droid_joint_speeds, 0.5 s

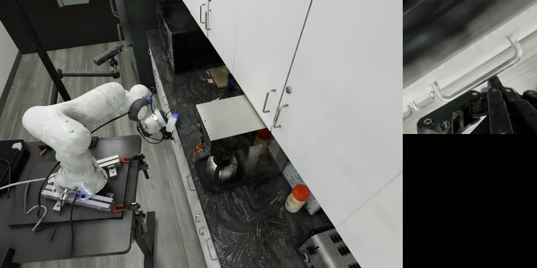R joints 56 97 6 -61 -65 157 -45, 317 538 -137, 33 0 -94, -35 -93 -12, 0. Camera 438 -577 1162, 5 66 -75, 100 -8 0

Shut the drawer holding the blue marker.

[0.00, 0.00, 0.00, 0.00, 0.00, 0.00, 0.00, 1.00]
